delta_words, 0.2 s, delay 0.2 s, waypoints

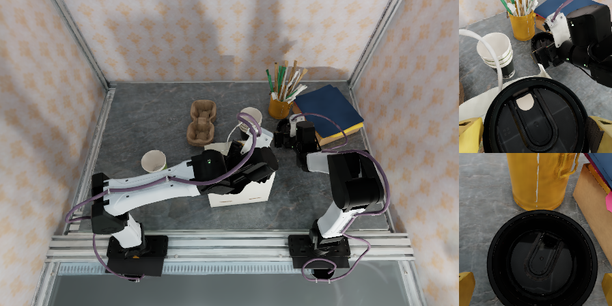R 229 904 598, -10 57 82, 99 -3 14, 92. L 70 666 372, 36 60 71, 88 4 -48, 72. Camera 970, -1 87 49, 100 1 0

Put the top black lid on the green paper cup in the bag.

R right 1 tipaway 0 open 1 L right 4 down 14 away 5 tipnear 1 tipright 1 close 5
